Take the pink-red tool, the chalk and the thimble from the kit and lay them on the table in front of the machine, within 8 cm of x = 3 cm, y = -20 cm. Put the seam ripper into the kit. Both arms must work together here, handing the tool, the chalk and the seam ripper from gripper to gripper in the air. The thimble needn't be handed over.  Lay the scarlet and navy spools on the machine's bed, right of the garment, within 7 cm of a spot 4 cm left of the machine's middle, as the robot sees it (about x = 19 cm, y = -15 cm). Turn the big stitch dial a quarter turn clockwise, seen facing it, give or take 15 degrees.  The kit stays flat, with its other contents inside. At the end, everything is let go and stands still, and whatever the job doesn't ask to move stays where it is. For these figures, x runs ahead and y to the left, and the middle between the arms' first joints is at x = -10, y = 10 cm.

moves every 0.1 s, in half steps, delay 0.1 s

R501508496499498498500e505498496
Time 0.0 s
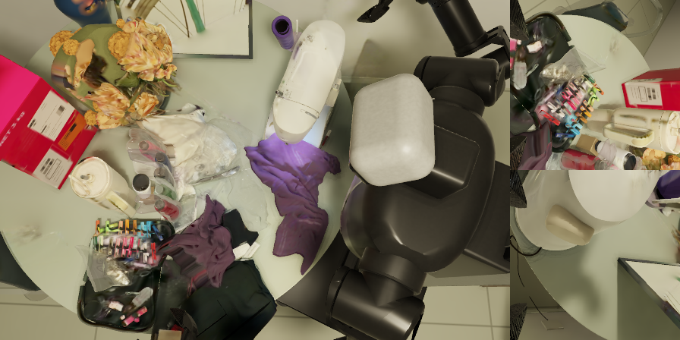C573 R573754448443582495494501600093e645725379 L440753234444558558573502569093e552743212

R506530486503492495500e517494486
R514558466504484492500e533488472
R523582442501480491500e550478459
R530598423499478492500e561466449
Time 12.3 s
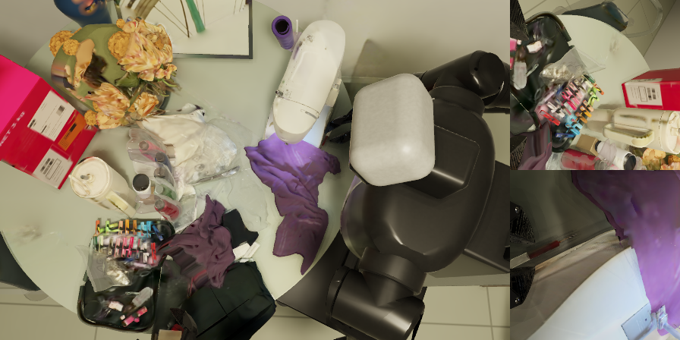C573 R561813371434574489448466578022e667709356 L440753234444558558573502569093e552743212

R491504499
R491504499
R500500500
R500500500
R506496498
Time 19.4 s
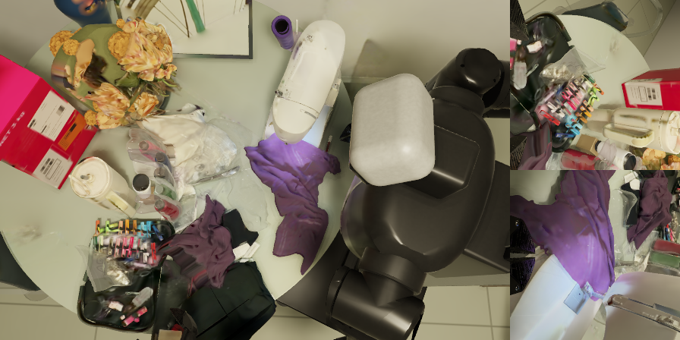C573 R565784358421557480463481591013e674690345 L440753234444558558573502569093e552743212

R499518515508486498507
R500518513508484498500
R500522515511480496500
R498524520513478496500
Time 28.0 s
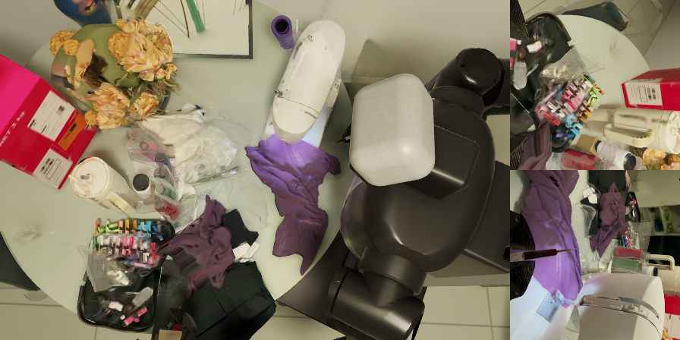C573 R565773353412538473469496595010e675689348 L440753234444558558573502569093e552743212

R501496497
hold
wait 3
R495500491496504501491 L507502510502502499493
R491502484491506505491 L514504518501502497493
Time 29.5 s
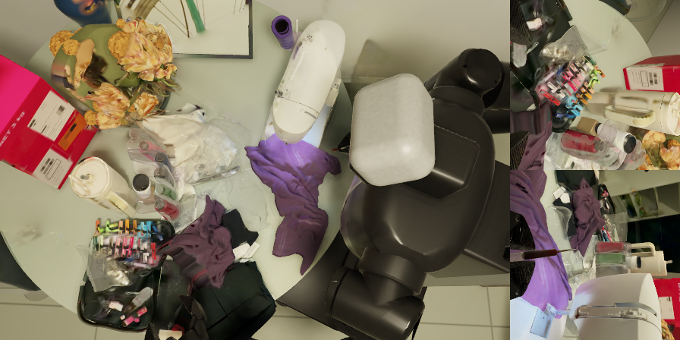C573 R561773345407528476478510597010e673694342 L447755243448558562575496566083e557743212

R485502480489506506491e496516506 L521506525503504497500e516494491
R486502477489506506491 L521506525e517492486
R486502477489506506491 L521508520501502496500
R490500489495504504491 L516506516
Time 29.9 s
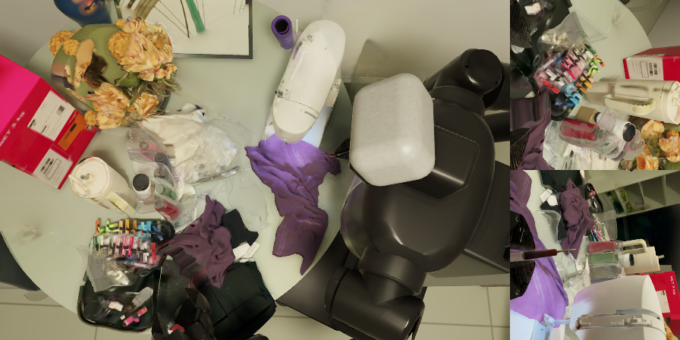C573 R558774341405524479482516597010e672697341 L450756247450558564576494565081e559743212

R490500489495504504491 L514504517501504497493
R486500483491506505491e496514508 L518506522503504497493
R483500480489506506491e495518510 L521506525505502496494
R484500478489504506491 L521506525503502497500
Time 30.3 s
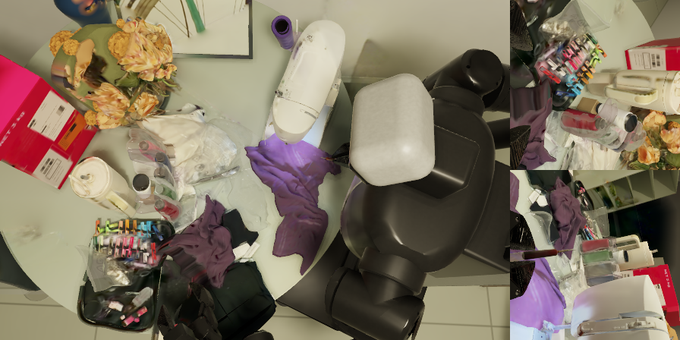C573 R556774338404520482486522597010e671700339 L453757251452558566577491563074e561742211

R485500480489506506491 L521506525503504497500e515492487
R485502480489506506491 L521508525e514490485
R489500485493504504491e494516508 L514508512499502496500
R487500487493504504491e496514514 L516506518503502495492
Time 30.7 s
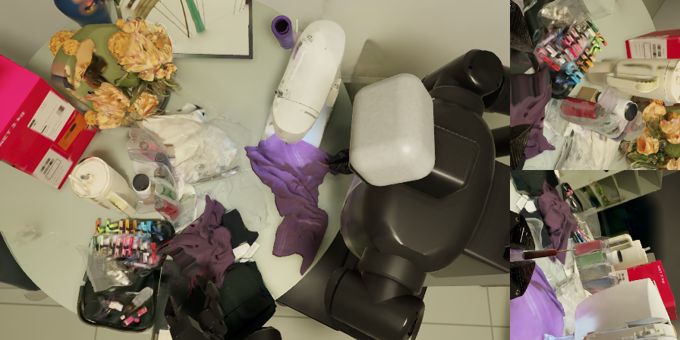C573 R553774334402515485490528595009e670703338 L457758255454558568577488562074e564742211

R484500484493502504491 L518504522503504497492
R481502481490504503491 L521506525503504497494
R480500483491504505491 L521506525
R480502483491504505491 L521506525503502497500e516492491
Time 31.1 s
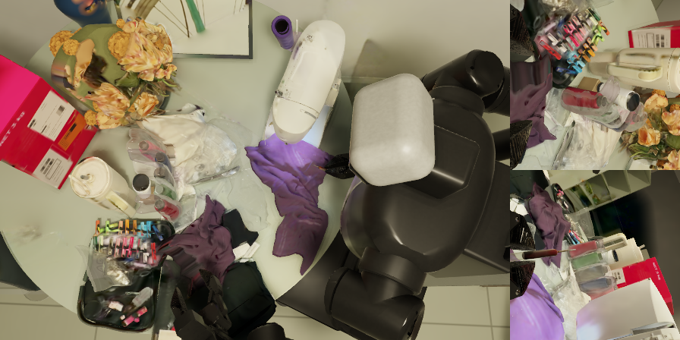C573 R550775330402512486491534594009e668706338 L460759259457557570578486560066e565742211

R481500485491506505491e490522507 L523506524503504497500e515490487
R480500483491506505491e489522512 L521508519501504496500
R486502483493502504491 L516506518
R483500487494502502491 L517504520503502497491
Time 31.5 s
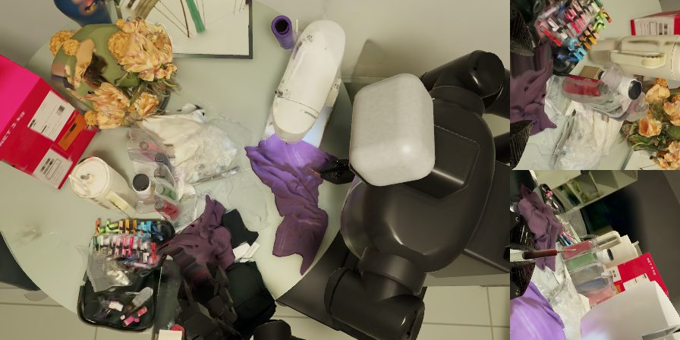C573 R547775328401509489494539592009e666710338 L464760264459557571579483559066e567741210

R479500488494502502491 L520506523503502497491
R477498486493502504491e488522508 L521506525503502497493e513492489
R477500488493504504492e487524513 L521506525503504497500e512490486
R477500486495502504492 L521508520501504496500
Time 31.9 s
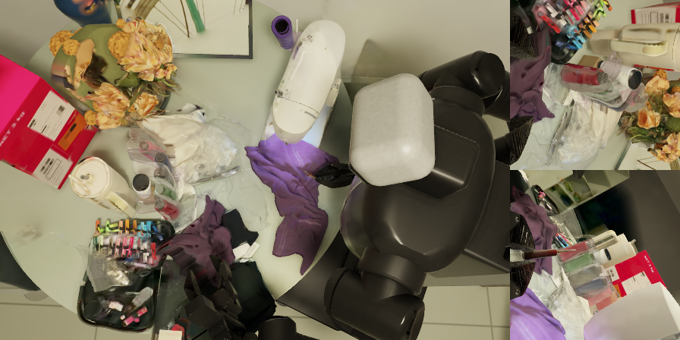C573 R543775325401507492495543590009e664714337 L467761268462556573580480557058e569740211

R477500486494502502492 L520506523503502497500
R477502488492502502492 L521506525503502497500
R477500488493504504492e485524505 L523506524503504497500e510492491
R484500490e488520514 L516504518e505490484
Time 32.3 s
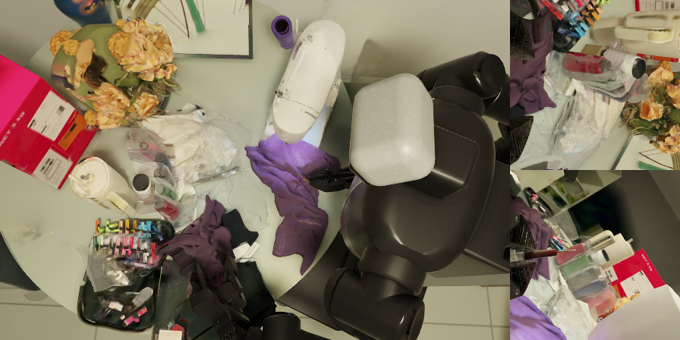C573 R539775323400505494497548588009e662717337 L471762273464555575580477555058e571740210

R484500488497500503492 L515506514501502497492
R479500492 L517506520503502497492
R475500493496500501492 L521506525503504497493
R474500492494502502492 L523506524503504497500e505492490
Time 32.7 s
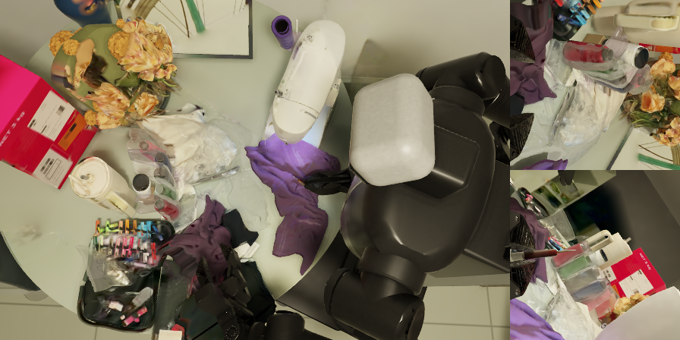C573 R535776321400504494497550587009e659721338 L474763276466555577581475553050e573739209

R474498492494502502492e483522514 L521504525503502497500e506492487
R474500492496502501492e483524520 L521506520501502496500
R476498491497500503492 L522506522503504495500
R475500489495500504492 L521506525503504497500
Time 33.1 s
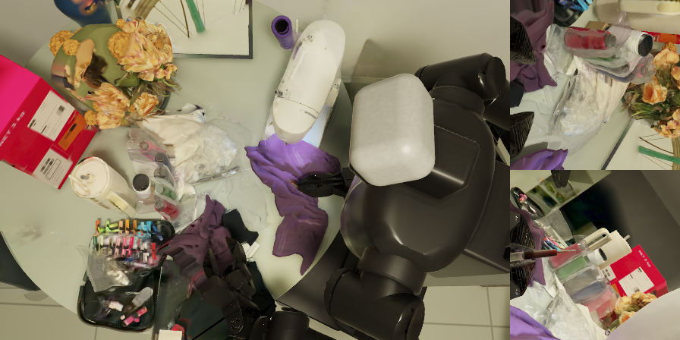C573 R530776319400503496498553585009e657724338 L478764281469554578581472552049e574738208

R481500493 L514504518
R482500495 L516504518501502497492e503490484
R478500497498500501492e485518518 L519506519503502497492e502488480
R473500496e481522521 L521508520503504497494
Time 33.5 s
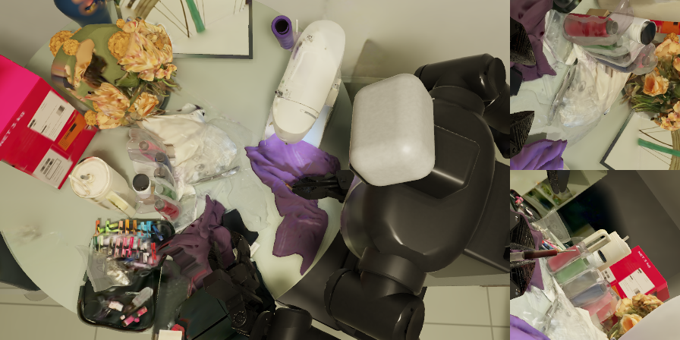C573 R526776318400503497499555583009e654727338 L481765285471553580581470550044e575737208

R475498493497500503492 L521510520503504495500
R475500493 L520508523
R475500493496500501492 L520506523503502497500
R473500494e480520515 L523506524503504497500e500492487
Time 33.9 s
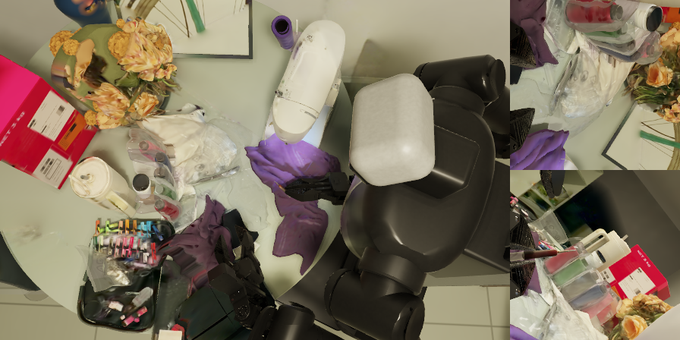C573 R521776317400501497498557582009e651730340 L484766290474552581582467548042e575736207

R473500494498500501492e478520518 L521506525503504497500e496490482
R482498495 L515508514
R482500495498500501492 L516506516501502496491
R478502497 L519506519503502495491
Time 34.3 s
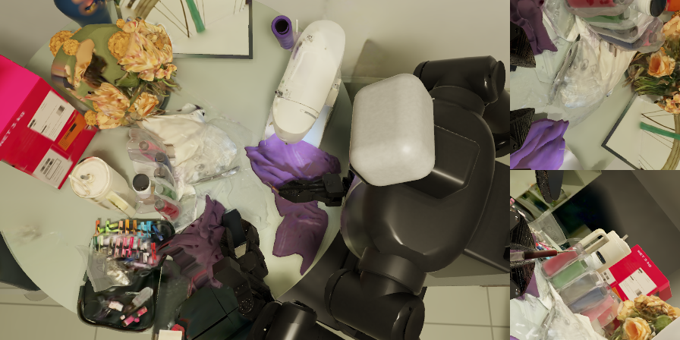C573 R517777316400502497498558581009e647733341 L488767293476552582582465546040e575735205

R473500496496500501492e476518512 L521502525503504497493e499494490
R473500496e476520516 L519504525503502497500e498492486
R475498493499500503492 L519510521503502497500
R477500495 L521508520503504497500
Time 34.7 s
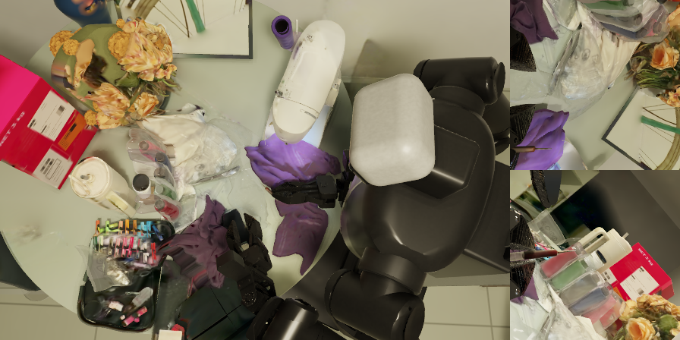C573 R512777315400501497498560580009e644736342 L491768298478549584582462543033e575735204

R480500496496500501492 L518508517
R480500498e480514515 L516506516501502497500
R482500497e478516518 L515504514e494494487
R484498497 L513506513501502497500e491492484
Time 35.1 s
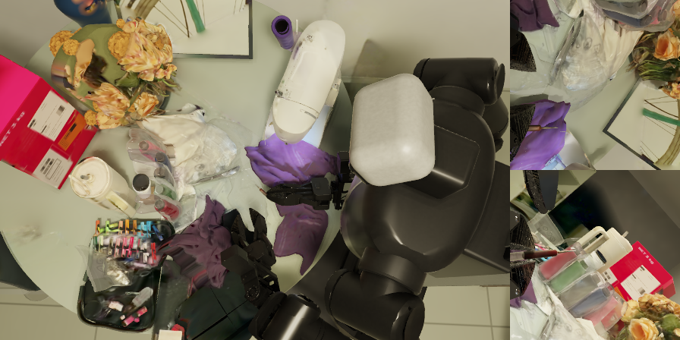C573 R509777314400501498499562579009e641738342 L494768302480548585582460542033e576734204

R487500498498500501492 L512508511501502497495
R487500498 L510504511501502497494
R489500497e481512512 L509504510
R489500499e480512517 L507504508
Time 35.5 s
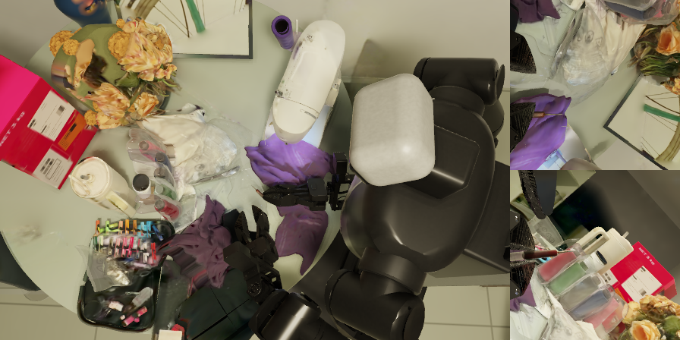C573 R507777313400501498499563578009e638739343 L496769304482548586582459540028e575734202

R489500497 L507502508e492496488
R491498499499500503492 L507502508501500497500e489494487
R492500501 L508506506
R491498499e485508513 L506504504
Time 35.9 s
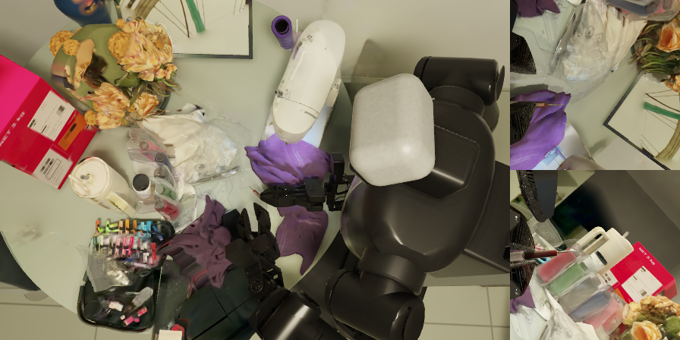C573 R505777313400500498498563578009e636740345 L497770305482548586581458540028e574733201

R492498501e485508518 L504502507
R493498498 L504500507502502499500
R494500500 L504500507
R494500500 L504502505
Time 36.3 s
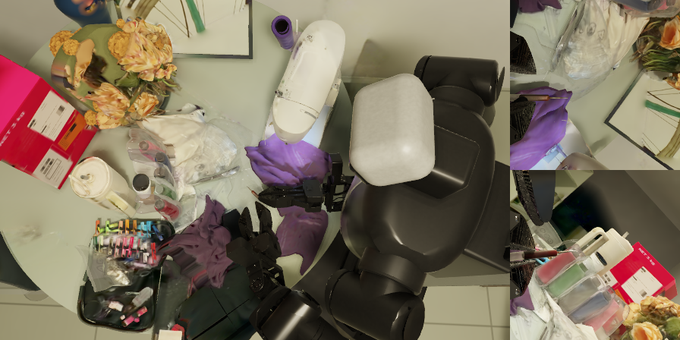C573 R504777313400500498498563577009e634741346 L498770306483548586581457539028e574733201

R492500501498502501492 L504502505
R492500501e485506513 L504502505e491496490
R492498501e485508518 L504502505e490496489
R493498498 L508504504501502497500
